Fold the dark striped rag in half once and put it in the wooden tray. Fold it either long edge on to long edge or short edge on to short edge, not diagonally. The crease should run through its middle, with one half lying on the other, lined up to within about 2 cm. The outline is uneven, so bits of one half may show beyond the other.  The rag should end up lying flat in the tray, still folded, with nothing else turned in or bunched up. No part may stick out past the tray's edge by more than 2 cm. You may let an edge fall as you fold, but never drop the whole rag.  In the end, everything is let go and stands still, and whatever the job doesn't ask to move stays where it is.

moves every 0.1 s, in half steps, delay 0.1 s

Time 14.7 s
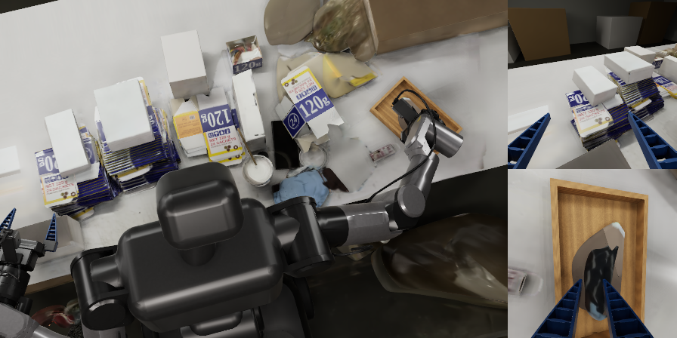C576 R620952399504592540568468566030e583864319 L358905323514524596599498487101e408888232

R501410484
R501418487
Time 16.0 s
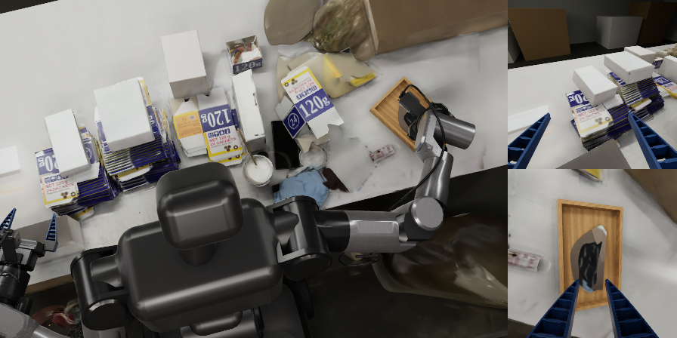C576 R620933396505592539567468567034e590853310 L358905323514524596599498487101e408888232

hold
hold
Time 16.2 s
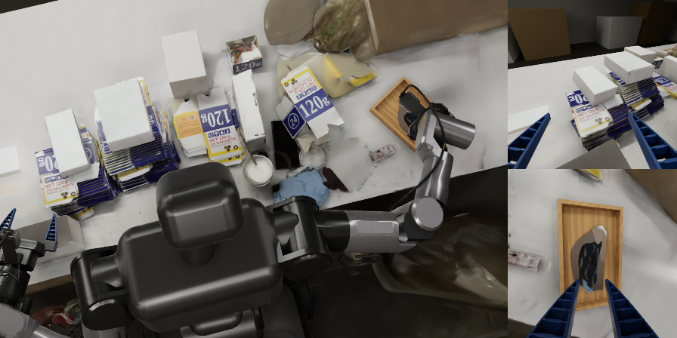C576 R620933396505592539567468567034e590853310 L358905323514524596599498487101e408888232

hold
hold
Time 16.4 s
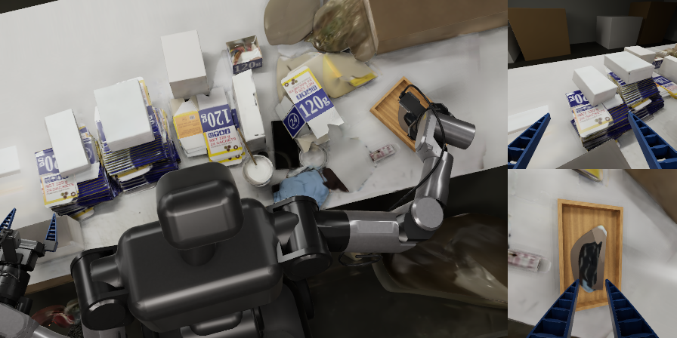C576 R620933396505592539567468567034e590853310 L358905323514524596599498487101e408888232

hold
hold
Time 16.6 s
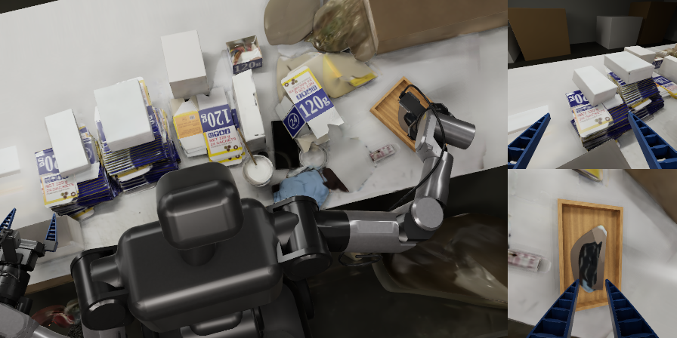C576 R620933396505592539567468567034e590853310 L358905323514524596599498487101e408888232

done
